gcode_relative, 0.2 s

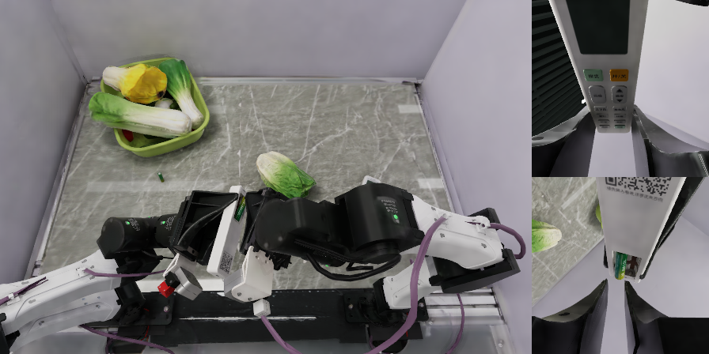R 84 14 412, 41 62 -67, 12 70 71, 20. L 87 43 399, -16 -86 49, -10 -48 -87, 35. Camera -186 11 961, 51 -3 -86, -2 -100 3

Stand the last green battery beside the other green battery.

T1 G91 G1 X0.0 Y2.4 Z-1.2 A-0.1 B0.1 C-0.4 S19.4
T2 G91 G1 X0.1 Y-0.2 Z-0.3 A0.0 B0.0 C0.0 S0.0
